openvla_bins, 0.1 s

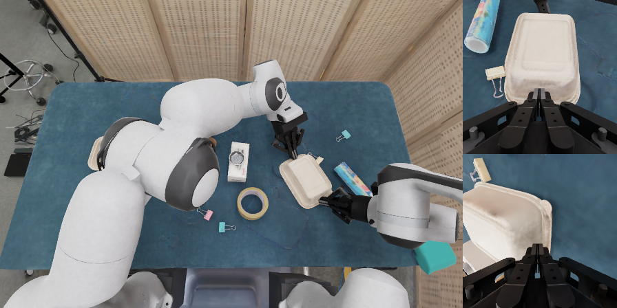R 306 155 815, -57 -1 82, 36 90 26, 1. L 218 1 881, 37 83 42, -86 47 -18, 1. Camera 856, 0 -37 -93

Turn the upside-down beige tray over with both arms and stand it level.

128 126 121 129 128 128 0 128 127 127 129 128 128 0
